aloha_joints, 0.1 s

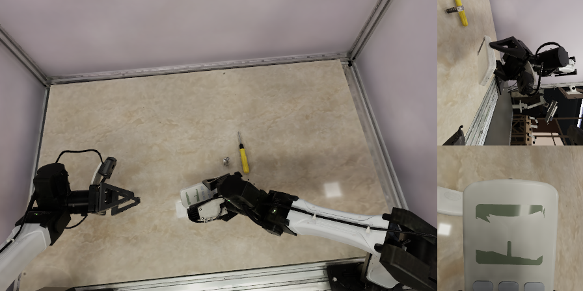R joints 59 101 61 0 2 -53, 253 10 107, 42 64 -65, 78 11 61, 54. L joints -7 79 33 7 81 -45, 238 202 177, 0 -99 -10, -10 -10 99, 85. Camera 53 -12 896, 39 -2 -92, -9 -100 -2
[-0.115, 1.381, 0.571, 0.121, 1.417, -0.784, 0.94, 1.022, 1.766, 1.057, 0.005, 0.033, -0.919, 0.60]

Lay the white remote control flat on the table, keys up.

[-0.105, 1.384, 0.570, 0.019, 1.468, -0.716, 0.94, 0.976, 1.861, 1.256, -0.399, -0.091, -0.847, 0.44]
